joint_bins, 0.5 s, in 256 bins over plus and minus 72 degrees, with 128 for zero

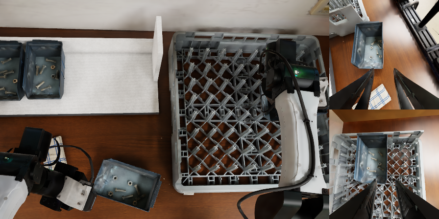R joints -8 118 117 -81 31 81, 408 -394 219, 5 -53 -85, -100 0 -6, 40. L joints -6 86 56 -65 35 105, 213 125 130, -15 -57 -81, -94 34 -7, 42. Camera 150 9 953, 32 -11 -94, -4 -99 10

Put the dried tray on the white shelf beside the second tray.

128 128 128 128 128 128 114 111 132 117 154 128 108 114
